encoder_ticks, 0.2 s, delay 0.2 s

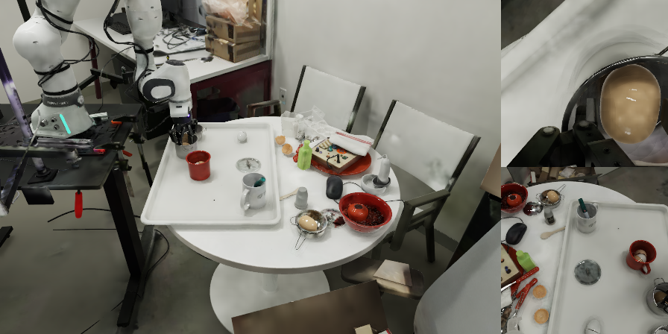R joints 4 36 -4 -145 -24 182 66, 406 39 47, 0 -1 -100, 65 76 -1, 51. Camera 644 -1200 828, 2 81 -59, 100 -2 0
2097,2460,2008,396,1778,4117,2802,51

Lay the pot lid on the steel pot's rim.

2089,2458,2016,394,1775,4116,2800,50
